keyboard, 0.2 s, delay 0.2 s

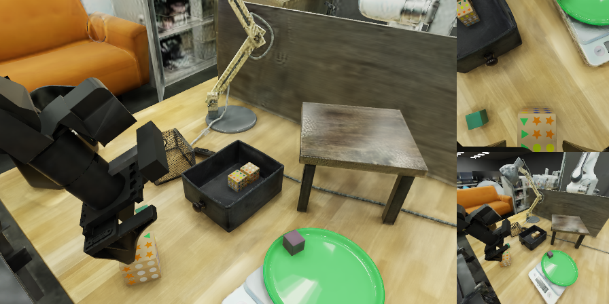R -164 388 297, 44 89 12, 27 0 -96, 73. Camera 468, -1 60 80, 100 2 0

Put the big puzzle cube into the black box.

> d3 f7
